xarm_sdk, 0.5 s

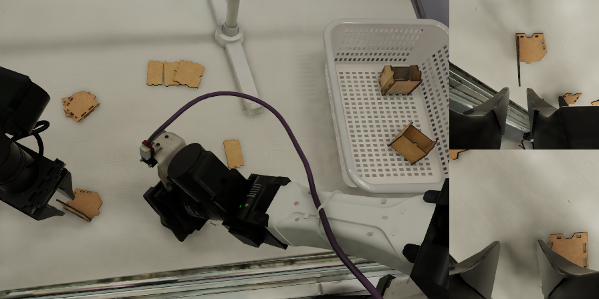R 181 30 23, 25 58 -77, 77 -60 -20, 47. L 179 204 92, 2 -1 -100, 88 -47 2, 21. Camera 21 5 719, 37 -9 -93, -2 -100 9
right.set_servo_cartesian([180.6, 30.4, 23.3, -165.3, -37.2, 43.0])
right.set_gripper_position(463)
left.set_servo_cartesian([179.4, 203.6, 92.2, 178.6, -0.1, 61.9])
left.set_gripper_position(211)

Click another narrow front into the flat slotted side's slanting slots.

right.set_servo_cartesian([235.7, 1.1, 75.8, -161.7, -24.5, 27.5])
right.set_gripper_position(503)
left.set_servo_cartesian([185.1, 201.7, 116.3, 167.1, -5.0, 43.1])
left.set_gripper_position(212)
